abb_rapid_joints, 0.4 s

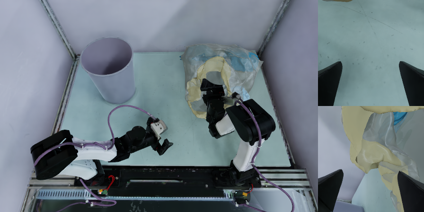R joints 22 105 25 79 32 69, 416 -207 128, 98 -18 -1, -8 -36 -93, 86. L joints -62 75 18 37 -3 -1, 174 1 85, 50 -80 -34, -85 -53 0, 90. Camera -191 -1 960, 51 3 -86, 1 -100 -3
T_ROB_R: MoveAbsJ [21.6,105.0,24.6,78.6,32.3,69.1], vmax, fine, tool0;
T_ROB_R: g_MoveTo 85.6;
T_ROB_L: MoveAbsJ [-61.7,75.3,17.6,36.9,-3.1,-1.1], vmax, fine, tool0;
T_ROB_L: g_MoveTo 89.6;

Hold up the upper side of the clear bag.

T_ROB_R: MoveAbsJ [21.6,108.9,29.9,80.8,38.3,79.1], vmax, fine, tool0;
T_ROB_R: g_MoveTo 85.3;
T_ROB_L: MoveAbsJ [-61.9,75.0,19.5,38.6,-2.6,-0.2], vmax, fine, tool0;
